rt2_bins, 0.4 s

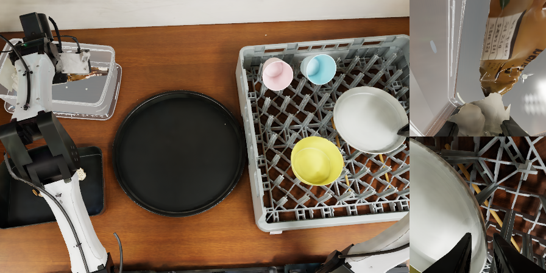R 317 -467 120, 21 30 -93, -53 -76 -37, 22. L 575 441 68, 39 30 -87, -89 -11 -44, 32. Camera 32 28 894, 36 -1 -93, -4 -100 -1

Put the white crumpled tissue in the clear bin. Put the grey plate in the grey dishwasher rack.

0 128 128 128 128 128 128 195 128 129 128 127 128 128 37
